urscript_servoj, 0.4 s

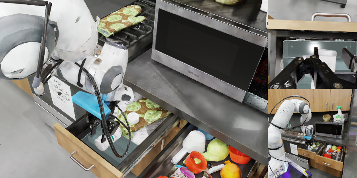R joints -30 35 33 -124 -26 131 15, 462 31 -21, -32 -5 -94, -14 99 0, 48. Camera 127 -497 746, 52 54 -66, 73 -68 2
servoj([-0.5258, 0.6156, 0.5835, -2.1574, -0.4618, 2.2926, 0.2534])
rq_move(115)

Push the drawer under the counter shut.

servoj([-0.6889, 0.2825, 0.6788, -2.6476, -0.4261, 2.6966, 0.2548])
rq_move(155)
